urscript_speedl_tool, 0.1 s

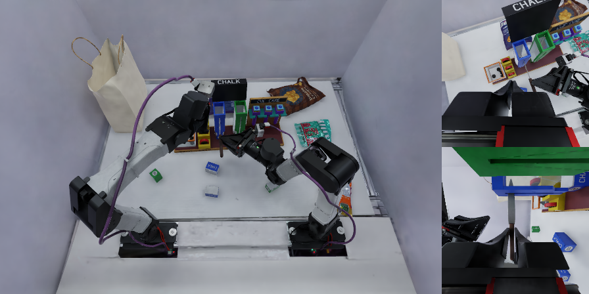R 8 783 481, -76 0 65, 0 100 0, 12. L -65 688 500, 22 58 79, 96 1 -27, 0. Camera 954, 0 87 49, 100 0 0

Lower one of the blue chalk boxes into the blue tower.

speedl(in_tool([0.032, -0.004, 0.018, 0.00, 0.00, 0.00]), a=5) # right
rq_move(255) # right
speedl(in_tool([0.000, 0.000, 0.000, 0.00, 0.00, 0.00]), a=5) # left
rq_move(255) # left
